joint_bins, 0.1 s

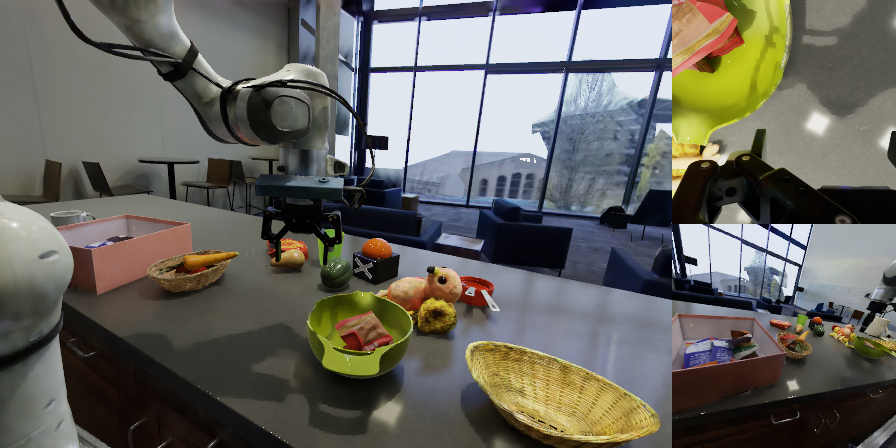R joints -8 -20 -13 -147 -3 128 -39, 394 -146 158, 2 1 -100, -35 94 0, 88. Camera -127 -444 382, 89 39 -23, 41 -91 4

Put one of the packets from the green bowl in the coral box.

126 130 124 130 127 127 122 255
